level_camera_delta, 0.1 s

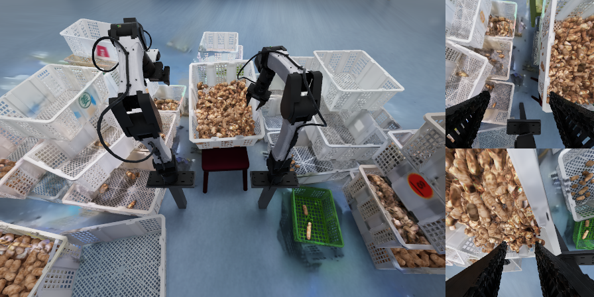R 144 546 692, -22 97 4, 89 22 -39, 46. L -269 419 680, 2 88 47, 100 -2 1, 94. Camera 1039, 1 78 62, 100 -1 0

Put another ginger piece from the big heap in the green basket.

R476486519506506498501 L500500500
